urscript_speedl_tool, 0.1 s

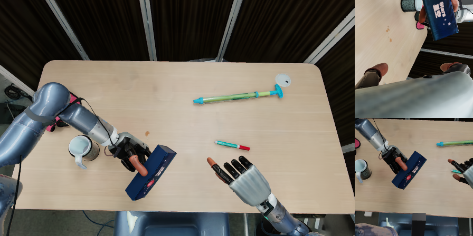R 108 589 87, -78 45 43, -38 -89 25, 84, tips -7 79 135, -12 149 144, -20 84 86, -32 86 70, -46 89 58. L -73 598 73, 69 -22 -68, 41 91 12, 54, tips 2 88 126, 16 131 141, 21 81 89, 33 83 70, 50 84 62. Camera 892, 0 93 36, 100 0 0

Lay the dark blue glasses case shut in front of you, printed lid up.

speedl(in_tool([0.074, 0.100, 0.097, -0.15, 0.20, -0.52]), a=5) # right
rq_move(48) # right
set_thumb([0.000, 0.000, 0.000]) # right
set_index([0.000, 0.000, 0.000]) # right
set_middle([0.000, 0.000, 0.000]) # right
set_ring([0.000, 0.000, 0.000]) # right
set_little([0.000, 0.000, 0.000]) # right
speedl(in_tool([0.000, 0.000, 0.000, -0.02, 0.02, 0.02]), a=5) # left
rq_move(153) # left
set_thumb([0.000, 0.000, 0.000]) # left
set_index([0.000, 0.000, 0.000]) # left
set_middle([0.000, 0.000, 0.000]) # left
set_ring([0.000, 0.000, 0.000]) # left
set_little([0.000, 0.000, 0.000]) # left
